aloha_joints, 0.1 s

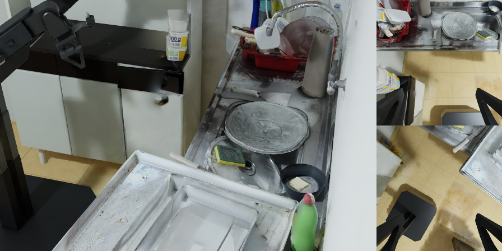R joints -136 43 99 -91 -117 -22 89, 548 -190 397, 36 21 -91, 50 -87 -1, 99. L joints 134 -58 -90 100 90 42 -89, 551 332 431, 72 0 -70, 0 -100 0, 99. Torso joints 100. Base. Camera 1258 -1512 1181, -21 78 -58, 97 26 0
[2.342, -1.006, -1.563, 1.738, 1.565, 0.727, -1.555, 0.99, -2.382, 0.743, 1.721, -1.591, -2.041, -0.378, 1.546, 0.99, 0.100, 0.000, 0.000, 0.000]

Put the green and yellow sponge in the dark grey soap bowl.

[2.342, -1.006, -1.563, 1.738, 1.565, 0.727, -1.555, 0.99, -2.382, 0.743, 1.721, -1.591, -2.040, -0.378, 1.546, 0.99, 0.100, 0.010, -0.001, 0.000]
